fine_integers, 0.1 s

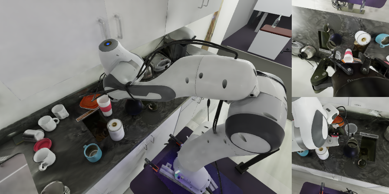R 465 81 315, 22 -17 -96, -16 96 -21, 88. Camera -20 357 862, 49 -47 -73, -69 -72 0
46452,8145,31543,-2726,29118,-2840,8800

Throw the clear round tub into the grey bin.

47715,7941,30706,-2475,28970,-2885,8173
